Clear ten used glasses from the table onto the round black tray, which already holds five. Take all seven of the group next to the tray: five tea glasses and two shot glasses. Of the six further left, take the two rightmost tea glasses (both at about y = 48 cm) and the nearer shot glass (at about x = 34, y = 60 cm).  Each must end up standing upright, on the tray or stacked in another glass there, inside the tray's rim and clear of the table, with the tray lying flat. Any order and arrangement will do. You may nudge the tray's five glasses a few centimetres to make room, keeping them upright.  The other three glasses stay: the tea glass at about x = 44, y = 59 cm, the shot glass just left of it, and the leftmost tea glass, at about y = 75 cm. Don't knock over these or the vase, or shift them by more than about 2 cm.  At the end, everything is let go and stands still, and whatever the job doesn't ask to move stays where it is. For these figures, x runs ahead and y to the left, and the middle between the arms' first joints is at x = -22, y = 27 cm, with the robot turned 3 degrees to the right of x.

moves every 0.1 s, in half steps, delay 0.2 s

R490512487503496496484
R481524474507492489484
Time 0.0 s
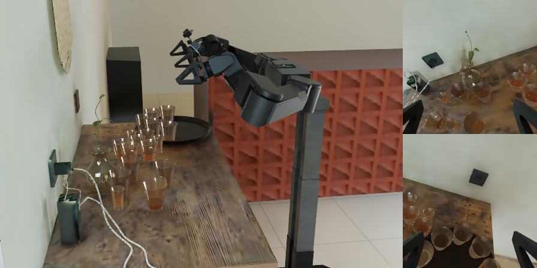C520 R469602743408537487475470592099e518594819 L481598636407536489500530595099e549593574

R465546450513484476491
R445554437518480467500e463486461
R424562427523478461500e455478445
R414566427529476460500
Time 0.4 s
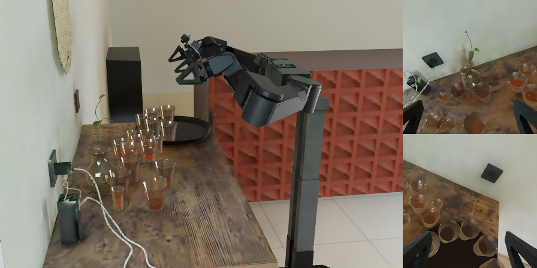C520 R466611732418552478456466583082e514594815 L481598636407536489500530595099e549593574

R407572419527476456500
R405576420528478454500
R405588424530480452500e434482383
R406590426530480452500e436482367
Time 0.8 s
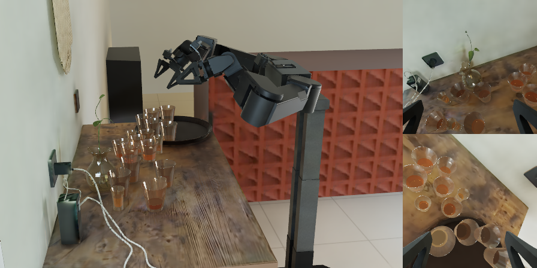C520 R455625714443578475427466559082e504591801 L481598636407536489500530595099e549593574

R407592435533480455500
R407592434531478456500
R418602442531480456500
R429620449530480454500e461534307
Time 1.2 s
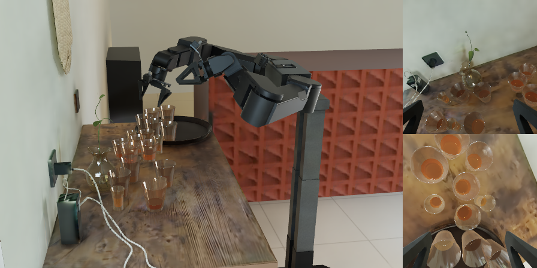C520 R445640699472594483409479535082e493590778 L481598636407536489500530595099e549593574

R441606465525486462500e476528330
R447588483523490473500e487528352
R455562498516498484500
R465542509509506493500
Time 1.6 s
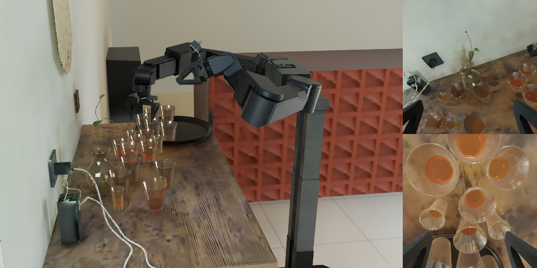C520 R440656691496600495401497516082e488594756 L481598636407536489500530595099e549593574

R476518513502510498500e501502474
R484504514500508500500e502490486
R484498514504504501500
R486488504
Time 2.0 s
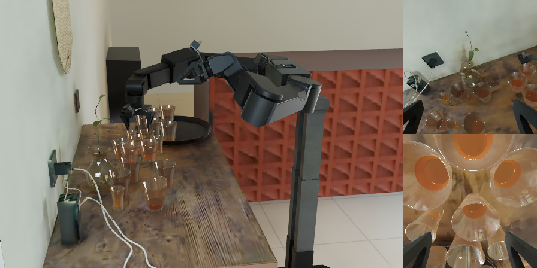C520 R437664692501600500402501518082e487597746 L481598636407536489500530595099e549593574

R486494502500506502500
R488496502
R492496501
R494496501
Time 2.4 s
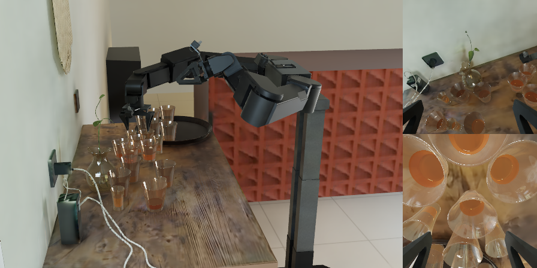C520 R436663692501600500402501518082e488597746 L481598636407536489500530595099e549593574

R496498501
hold
hold
hold
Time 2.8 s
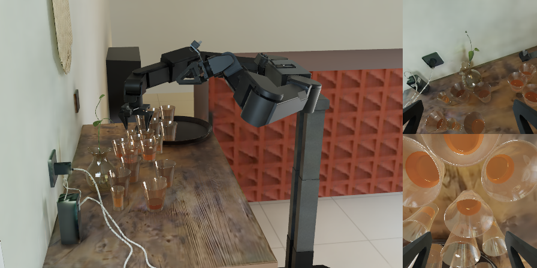C520 R435663692500600500402500519082e488597745 L481598636407536489500530595099e549593574

hold
R500514500
R500528498
R500536500
R502540502e500506484
R502538504e500504486
R501526506
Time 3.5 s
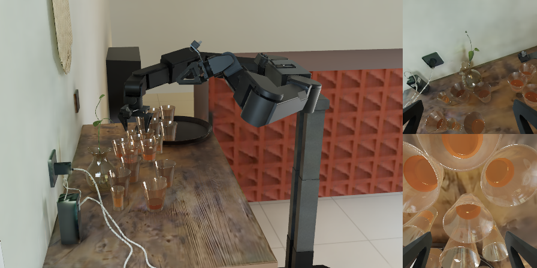C520 R435667691500600498402500519082e488597744 L481598636407536489500530595099e549593574

R500516502
R499516504
R499520504
R499526504
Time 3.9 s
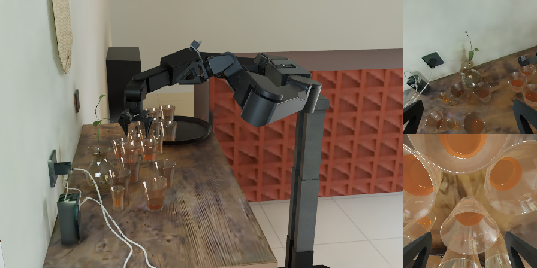C520 R435669691500600499402501519082e488598742 L481598636407536489500530595099e549593574

R501524504
R502518504
R501512504
R501510504
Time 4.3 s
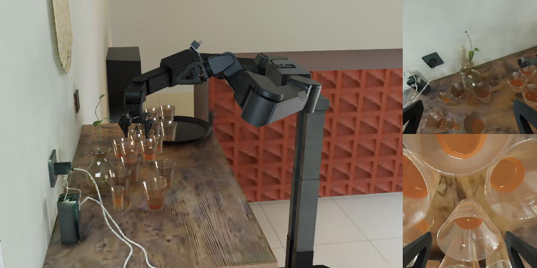C520 R435671691500600499402501520082e488599742 L481598636407536489500530595099e549593574

R501510504
R501510504
R502508502
R500506502
hold
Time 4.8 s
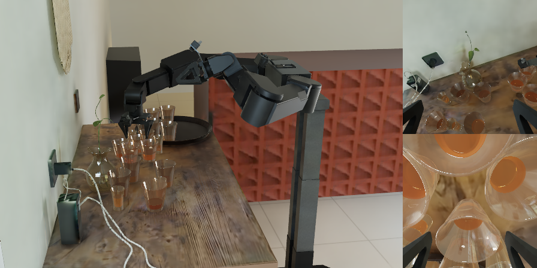C520 R435672692500600499402500519082e487600742 L481598636407536489500530595099e549593574

hold
hold
hold
R500500500500500500478
R500500500500500500478
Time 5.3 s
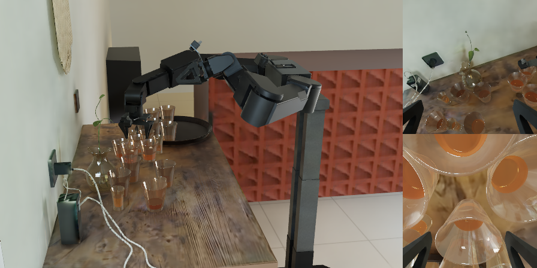C520 R435672692500600500402500519082e487600742 L481598636407536489500530595099e549593574

R500500500500500500488
R500500500500500500492
R500500500500500500492
R500500500500500500492
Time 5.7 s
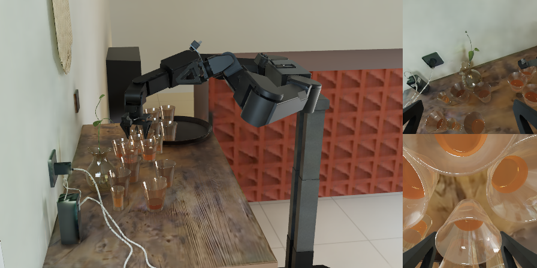C520 R435672692500600500402500519068e487600742 L481598636407536489500530595099e549593574

R500480500
R500460500
R500424498
R499390494496498501490
R501372506495494505490
R509380519492494503490
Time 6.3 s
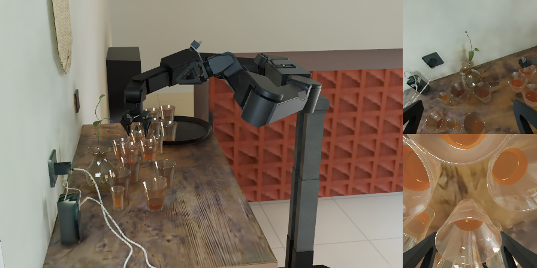C520 R436664693502600503402501519068e488595744 L481598636407536489500530595099e549593574

R533414564494492499490e521420584
R557446595496486497490e527422617
R577476625505482495490
R587496624503482494490
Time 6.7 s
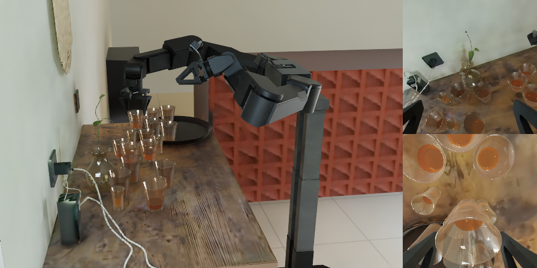C520 R436645703498600499402498517068e492583755 L481598636407536489500530595099e549593574

R592506621503480494490
R594502619501480494490
R590498619499482496490
R590502619499482496490
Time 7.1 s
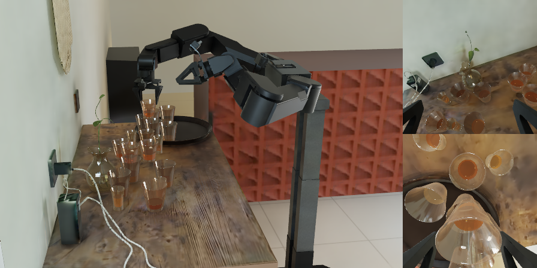C520 R447644729499600500401499511068e500576780 L481598636407536489500530595099e549593574

R590514617499482496490
R587524614499484496490
R578540589499484496490
R567550566498486496490
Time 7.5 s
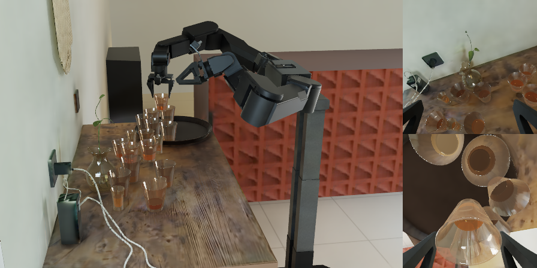C520 R458646755499600501400499504068e510577802 L481598636407536489500530595099e549593574

R554554525497486494490
R543556503497488494490
R535540487498488496490e500534518
R530522484498490498490e504528518
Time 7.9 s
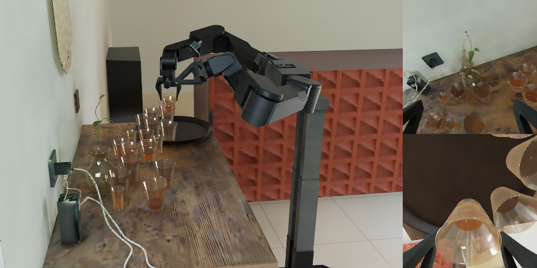C520 R463656766499600501400499501068e516583813 L481598636407536489500530595099e549593574

R526508484496492499490
R526500486496492499490
R524494485496492499490
R524496487496492499490
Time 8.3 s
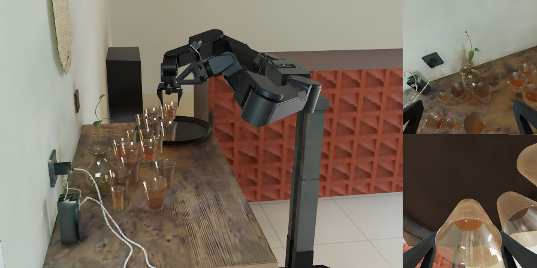C520 R463660766500600501400500500068e515587814 L481598636407536489500530595099e549593574

R524496487496492501490
R524496487496494501490
R519498489498494498490
R509498493
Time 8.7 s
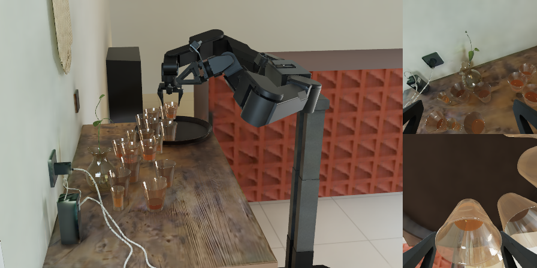C520 R465659765500600500400500498068e515587814 L481598636407536489500530595099e549593574

R503498496
R503498496
R503498496
hold
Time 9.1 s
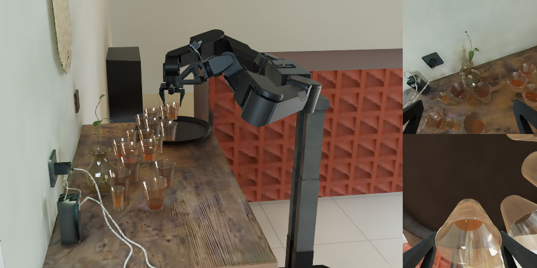C520 R466659765500600500400500497068e516587815 L481598636407536489500530595099e549593574

hold
hold
R500516498
R500532498
R500542502
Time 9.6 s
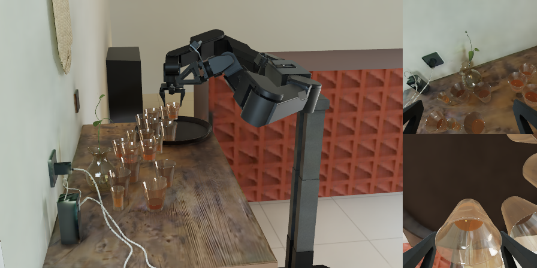C520 R466659764500600499400500497068e516588815 L481598636407536489500530595099e549593574

R502538502
R500528500
R498520500
R498516502
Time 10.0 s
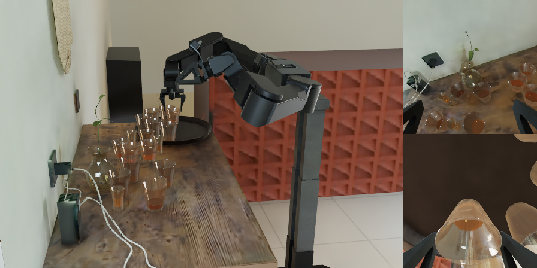C520 R467666764501600499400501497068e514590815 L481598636407536489500530595099e549593574

R498514502
R498516502
R498518502
R498518502
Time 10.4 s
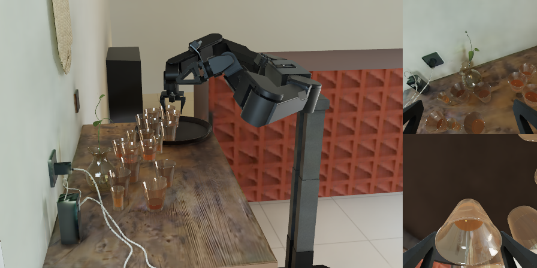C520 R467669764501600499400501497068e514592815 L481598636407536489500530595099e549593574

R498512500e499518504
R496506501e499514504
R498504502
R497502508
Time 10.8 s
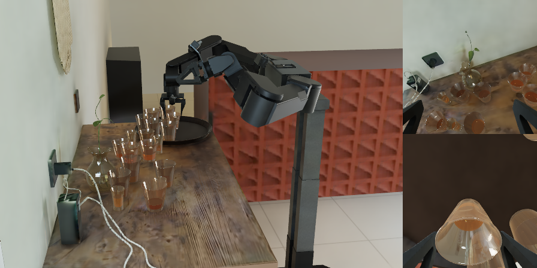C520 R467671763501600499400501496068e513594815 L481598636407536489500530595099e549593574

R497502508
R497502506
R497500506
R499500504
hold
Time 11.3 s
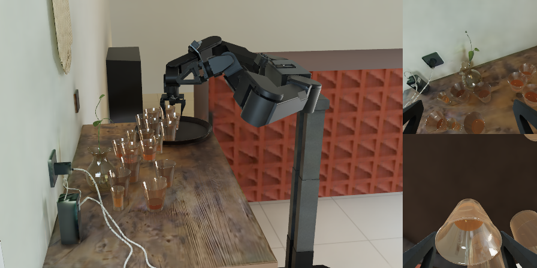C520 R467672764501600499400501496068e513595815 L481598636407536489500530595099e549593574

hold
hold
R498500502502500502514
R498500502502500502506
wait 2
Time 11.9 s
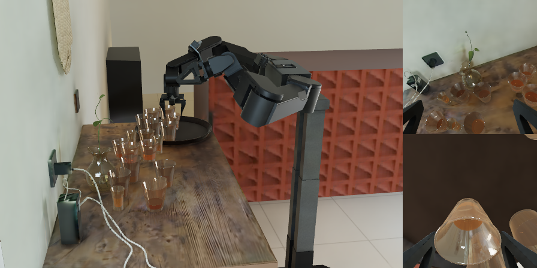C520 R466672764500600500400500496076e513595815 L481598636407536489500530595099e549593574

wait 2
R504502498
R504488498
R502472498
R497454490498502500500
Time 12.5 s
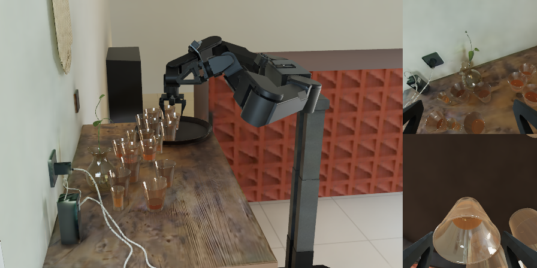C520 R467672765500600501400500496075e514594815 L481598636407536489500530595099e549593574

R492446487
R480454458496512501500
R469460431494522501500
R452468397496528502508
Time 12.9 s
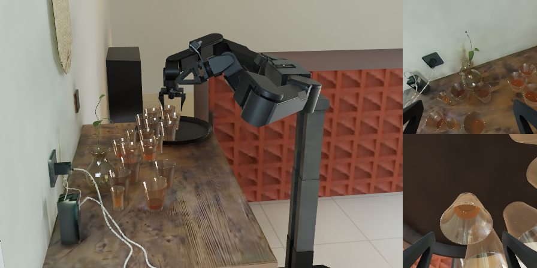C520 R466662762500600497400500503075e513590813 L481598636407536489500530595099e549593574

R442470382495536505508
R438476377493540505506
R430476380491544507500e447476402
R422482381489544507500e448482396
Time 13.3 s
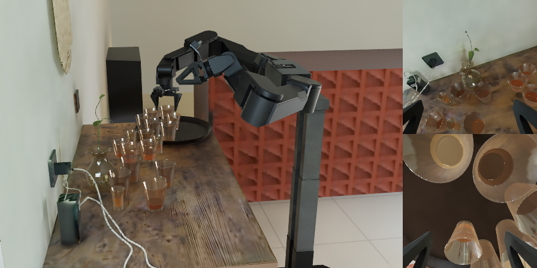C520 R459658740498600494404500527081e505586801 L481598636407536489500530595099e549593574

R417486388493546507500
R423500407493542507500
R431508418493536507500
R449522448492530503500
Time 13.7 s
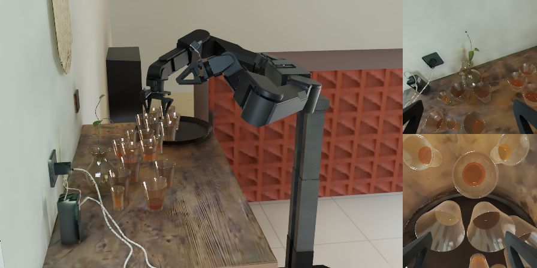C520 R449656717492599489415498552081e497584785 L481598636407536489500530595099e549593574

R455524467494522503500
R466518488496516501500
R467512496496514502500
R471504498496510502500
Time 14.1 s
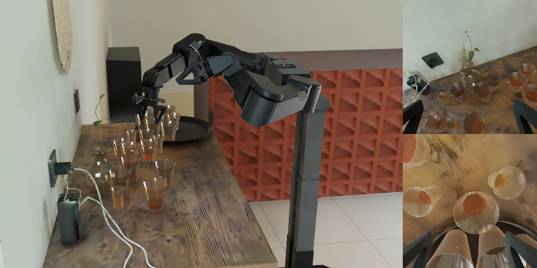C520 R445661710490599488421500562081e493587776 L481598636407536489500530595099e549593574

R473500497498508502500
R474496499498508502500
R473496497498508502500
R473496497498508502500
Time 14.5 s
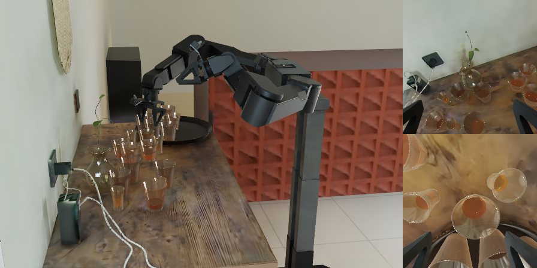C520 R445662710490599487422500563081e493588776 L481598636407536489500530595099e549593574

R473496497498508502500
R482496498
R490498499
R494498499
hold
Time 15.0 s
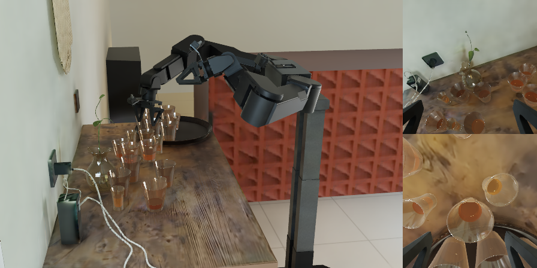C520 R442662709489599487424500565081e492588775 L481598636407536489500530595099e549593574

hold
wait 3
R500514500
R498530500
R500538502
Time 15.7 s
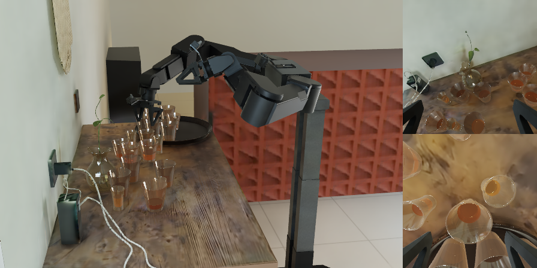C520 R442662709488598486424500566081e492589774 L481598636407536489500530595099e549593574

R501534504
R497526506
R495522509
R497520510
